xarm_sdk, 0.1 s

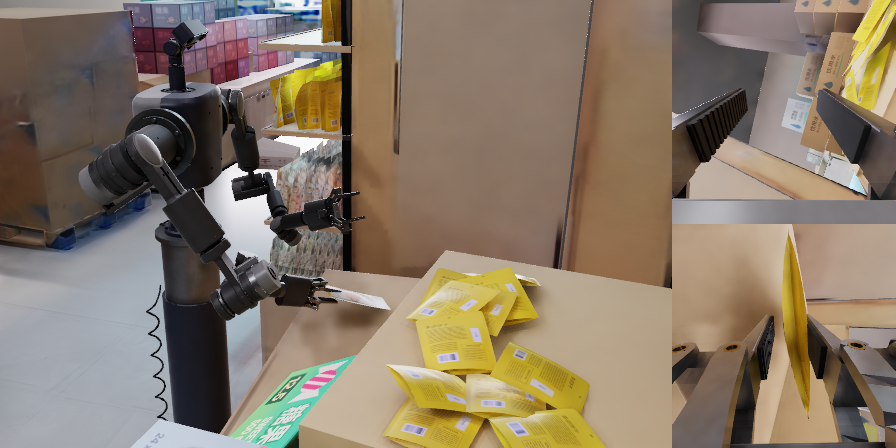R 405 90 75, 71 61 -35, 30 18 94, 27. L 474 129 349, 82 -45 37, 25 -30 -92, 65. Camera 615 -1772 988, -10 93 -34, 99 11 0
right.set_servo_cartesian([405.3, 89.6, 75.1, 110.5, -3.3, 129.5])
right.set_gripper_position(302)
left.set_servo_cartesian([474.3, 129.4, 348.9, -68.3, -7.6, -121.7])
left.set_gripper_position(734)

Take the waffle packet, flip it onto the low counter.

right.set_servo_cartesian([404.1, 88.3, 69.8, 110.7, -3.5, 129.6])
right.set_gripper_position(256)
left.set_servo_cartesian([474.4, 129.4, 349.0, -68.3, -7.5, -121.7])
left.set_gripper_position(746)
